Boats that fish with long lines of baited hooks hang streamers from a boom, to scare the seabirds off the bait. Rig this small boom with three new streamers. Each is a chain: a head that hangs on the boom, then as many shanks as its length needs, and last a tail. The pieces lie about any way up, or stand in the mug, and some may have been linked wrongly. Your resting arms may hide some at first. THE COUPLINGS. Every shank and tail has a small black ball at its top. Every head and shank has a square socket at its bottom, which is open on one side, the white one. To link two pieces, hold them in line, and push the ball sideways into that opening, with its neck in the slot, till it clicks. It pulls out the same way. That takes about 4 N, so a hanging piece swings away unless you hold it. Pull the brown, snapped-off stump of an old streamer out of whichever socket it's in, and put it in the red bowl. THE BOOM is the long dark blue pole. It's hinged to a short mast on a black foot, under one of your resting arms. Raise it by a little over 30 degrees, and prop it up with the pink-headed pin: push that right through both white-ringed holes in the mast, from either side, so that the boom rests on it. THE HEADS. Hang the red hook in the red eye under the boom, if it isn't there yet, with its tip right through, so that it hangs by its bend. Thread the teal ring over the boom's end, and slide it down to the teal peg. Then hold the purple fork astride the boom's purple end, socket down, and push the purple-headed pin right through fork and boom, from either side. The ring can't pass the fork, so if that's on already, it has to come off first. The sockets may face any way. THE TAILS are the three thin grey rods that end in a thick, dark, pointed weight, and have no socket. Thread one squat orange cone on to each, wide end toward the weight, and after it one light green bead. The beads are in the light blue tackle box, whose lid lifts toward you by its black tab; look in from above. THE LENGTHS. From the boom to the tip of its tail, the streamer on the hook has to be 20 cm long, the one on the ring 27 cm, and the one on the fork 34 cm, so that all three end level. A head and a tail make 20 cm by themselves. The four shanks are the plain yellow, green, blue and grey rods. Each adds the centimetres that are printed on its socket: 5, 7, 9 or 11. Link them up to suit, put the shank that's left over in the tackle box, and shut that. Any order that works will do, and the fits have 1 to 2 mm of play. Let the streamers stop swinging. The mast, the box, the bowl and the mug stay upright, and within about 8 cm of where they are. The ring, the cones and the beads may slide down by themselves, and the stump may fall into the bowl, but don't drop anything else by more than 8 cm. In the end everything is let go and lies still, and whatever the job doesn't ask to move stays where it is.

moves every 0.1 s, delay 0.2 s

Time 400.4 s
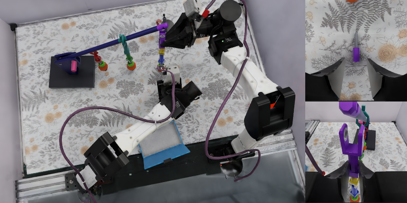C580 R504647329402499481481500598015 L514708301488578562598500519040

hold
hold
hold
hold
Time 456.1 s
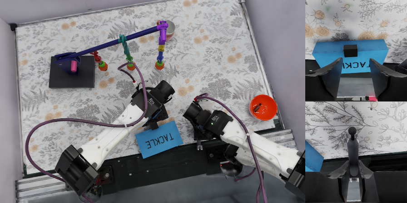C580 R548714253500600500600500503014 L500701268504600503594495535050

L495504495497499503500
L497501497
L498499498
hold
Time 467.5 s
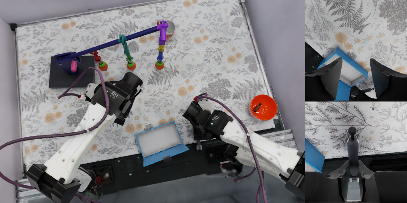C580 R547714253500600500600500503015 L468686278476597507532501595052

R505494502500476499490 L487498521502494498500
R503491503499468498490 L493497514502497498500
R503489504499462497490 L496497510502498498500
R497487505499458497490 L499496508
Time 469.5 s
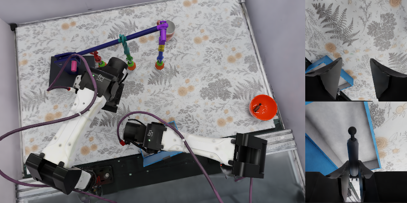C580 R506707253496600501497499600015 L463687286477597506523499597052

R501522500500497499490
R509521499500497497490
R514520499499497495490
R513516499499497495490
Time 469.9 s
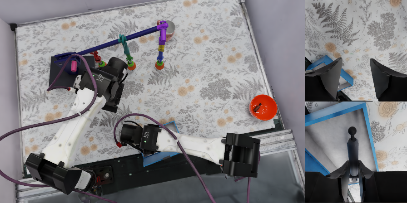C580 R502713253493600501494499600015 L463687286477597506523499597052

R511511499499498496490
R510509499500498497490
R509508500500498498490
R509508500500498498490
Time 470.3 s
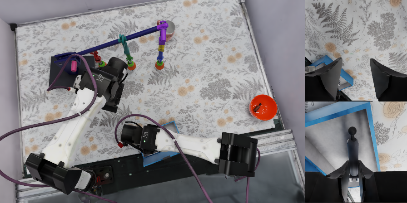C580 R503715253495600501494499600015 L463687286477597506523499597052

R510507500500498497490
R508505500500498498490
R505502500
R503501500
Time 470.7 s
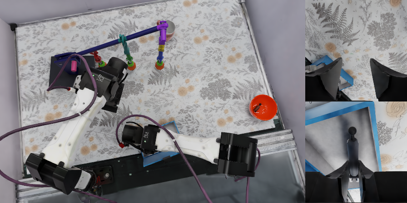C580 R504716253496600500493499600015 L463687286477597506523499597052

hold
R499498501
R499498501
R499498501
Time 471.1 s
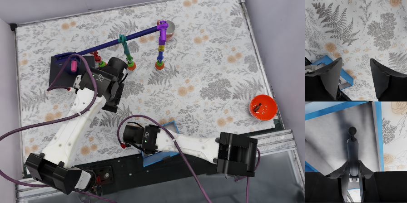C580 R505717253497600500492500600015 L463687286477597506523499597052

R499498500
R499498500
R499498500
R499498500
R499498500
R499498500
R499498500
R499498500
R499498500
R499498500
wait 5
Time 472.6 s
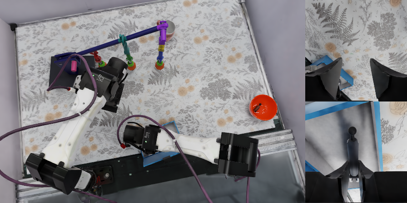C580 R505717253497600500491499600015 L463687286477597506523499597052

R500502500500500499518 L500501499
R501503500500500499518 L500502499499500500500
R500502500500500499517 L500501499
R500501500 L500500499
hold
R499501500 L500499500500500500500
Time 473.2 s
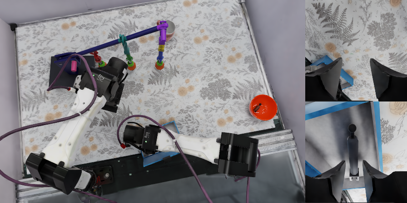C580 R505717253497600501491499600032 L463687286477597506523499597052

R500498500
R502495499
R505489499499500498500
R509484498499500496500
R511475498499500495500
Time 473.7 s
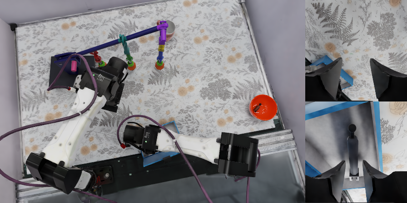C580 R505716253497600501491499600032 L463687287477597506523499597052

R510467499499500495500
R509463504499502497500
R509462509499505498500
R513468524500511499500
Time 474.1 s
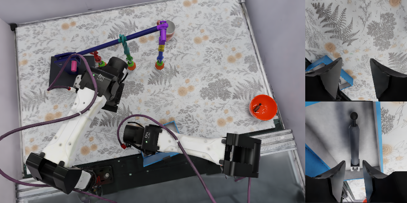C580 R507711253499600500491500600032 L463687287477597506523499597052

R517473537500516501500
R525481553500522501500
R531486563500526501500
R536490567499529500500
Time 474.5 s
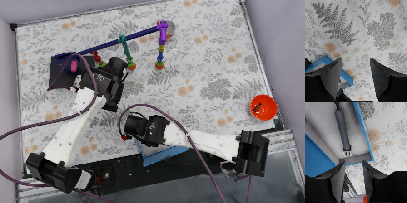C580 R510701262497600501505499600032 L463687287477597506523499597052

R540494566499529499500
R536495556498525499500
R530496548499522499500
R520498534498515499500
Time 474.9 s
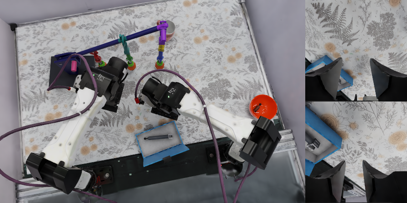C580 R521700282496600503534499594032 L463687287477597506523499597052

R514502524498511498500
R509505513497506497500 L501495495500502501460
R506506507496504497500 L502491492500504501460
R503505504497502497500 L507484482500510503469
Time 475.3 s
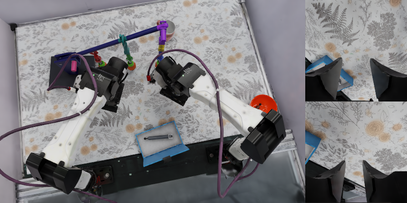C580 R528698293495600505550498587032 L463687286477597506523499597041

R502504504497502498500 L512478473500516505500
R502504503497501498500 L522468461503524507500
R502504503497501498500 L529459453506531509500
R502505503497501498500 L537457448510536509500
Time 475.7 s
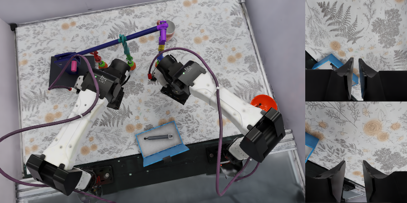C580 R529698294495600505551498586032 L466683281476597506533502594010

R502505503497502498500 L541459446512539509500
R502504502497501498500 L547468443513542508500
R501503500 L551475443513544508500
L556485442514546506500
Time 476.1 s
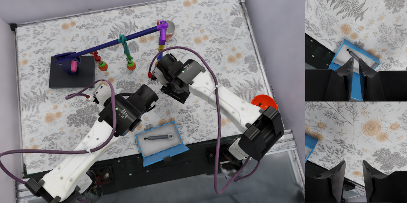C580 R529699295497600503552499586032 L482672263477594525568497574010

L561492443515546504500
L559503444514544503500
L561511448514541501500
L551519456511534502500
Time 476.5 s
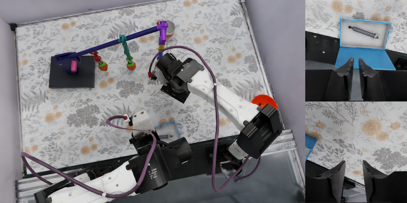C580 R529699295498600502552499586032 L499669241491590542595495531010

L541524463509527503500
L525523475507518504500
L514520481506513504500
L508513491505508502500
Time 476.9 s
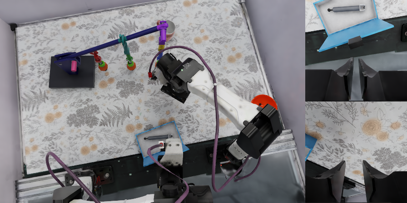C580 R529699295498600502552499586032 L511674227503588548600496501010

L504508498505505501500
L504505502505503501500
L503505503505502501500
L503505503504502501500
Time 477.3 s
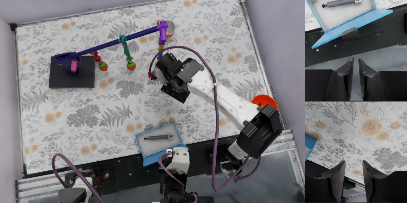C580 R529699295498600502552499586032 L513676223504587548600499494010

L503505502504502500500
L502504502504502500500
L502503501
L502500501
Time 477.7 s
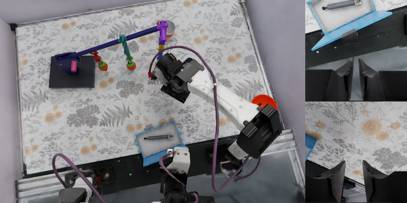C580 R529699295498600502552499586032 L513678224503586551600500494010

hold
hold
hold
hold
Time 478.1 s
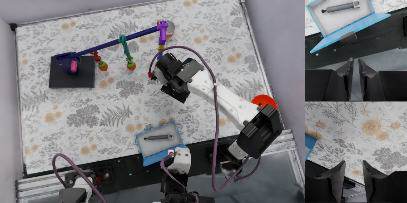C580 R529699295498600502552499586032 L513678224504585552600499493010

hold
L503503502499501499500
L507505504500502497500
L506508512500503497500
L504509518499505497500
L496505530499504498500
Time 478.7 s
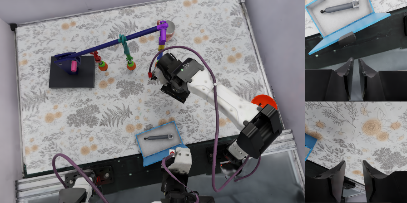C580 R529699295498600502552499586032 L514680225505585552600500490010

L491499538499504497500
L490493543499504495500
L491493545499504494500
L493498546499503493500
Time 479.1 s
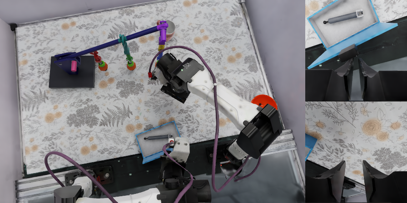C580 R529699295498600502552499586032 L511684234504585553599503488010

L496503545500503493500
L498509543500503492500
L501513542501503491500
L502518540501502490500
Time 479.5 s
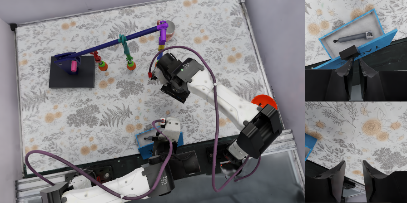C580 R529699295498600502552499586032 L505687250504585553599503489010

L504520538502502490500
L503522529501501491500
L503523522500500492500
L504522513499500493500
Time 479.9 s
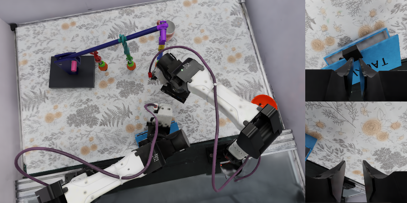C580 R529699295498600502552499586032 L501697262503584554600502491010

L505522508499500495500
L506519503498500496500
L506518501498500496500
L504513500497500497500
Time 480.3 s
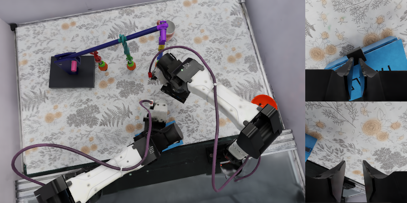C580 R529699295498600502552499586032 L499703264503584554600501492010

L503510499497500497500
L502510498497500498500
L502510498496500498500
L502510498496500498500
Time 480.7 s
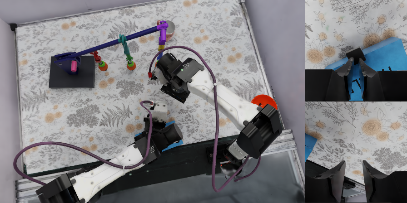C580 R529699295498600502552499586032 L499706264504584554600501491010

L502510498496500498500
L502510498496500498500
L502510497496500498500
L501510497496500498500
L501510497496500498500
L499503498498500500500
L496497499500500502500
L494492498499500503500
L491488496498500504500
L489481494498500504500
L489473493498500503500
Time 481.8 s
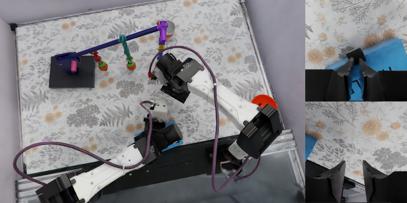C580 R529699295498600502552499586032 L498705264502584554600503491009

L490464493500500500540
L490457493501500497540
L489457492502500496540
L488459492502499496513
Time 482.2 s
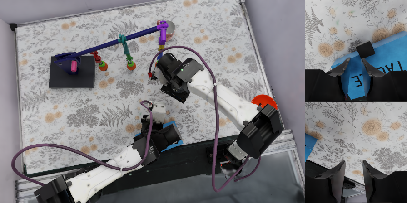C580 R529699295498600502552499586032 L494701262498585552599508491048

L490465493502500496508
L492470495502499495500
L496475497502499494500
L500477498502500494500
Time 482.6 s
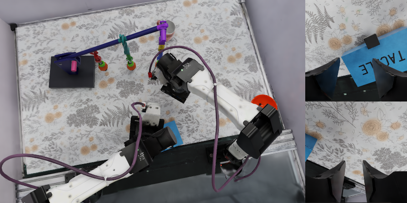C580 R529699295498600502552499586032 L490692259499585553599507491060

L503482499502500495500
L504485500501500495500
L504486501501500495500
L505486502502499495500
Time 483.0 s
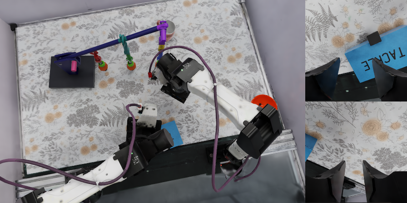C580 R529699295498600502552499586032 L488690259500584554599506491060

L505486501502500495500
L506486501502500495500
L505487502501499495500
L504491501501500497500
L502497500
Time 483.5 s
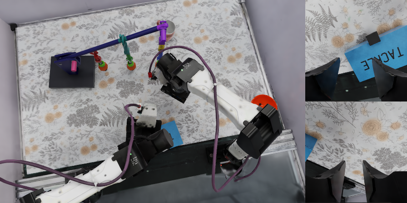C580 R529699295498600502552499586032 L489688259502583555600503491060

L500502498
L500502499
L500502499
L500502499
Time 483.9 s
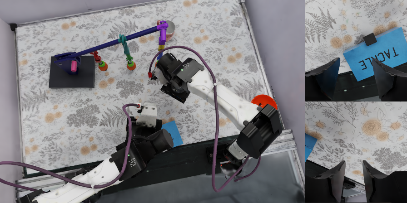C580 R529699295498600502552499586032 L490686259503583556600502491060

L500502499
L500502499
L500502499
L500502499
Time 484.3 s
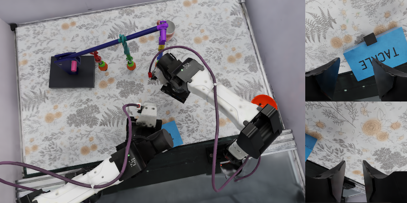C580 R529699295498600502552499586032 L490686259503583556600502491060

hold
L500502499
hold
hold
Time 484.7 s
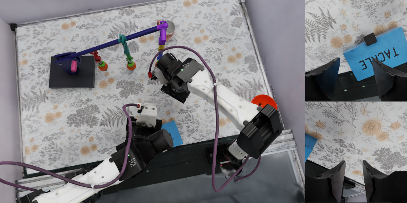C580 R529699295498600502552499586032 L490686259503583556600502491060

hold
hold
hold
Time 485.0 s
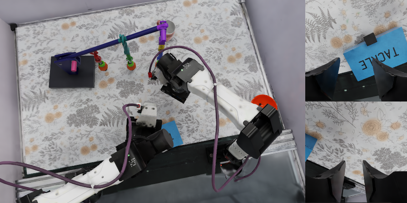C580 R529699295498600502552499586032 L490686259503583556600502491060

hold
hold
hold
hold
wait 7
done
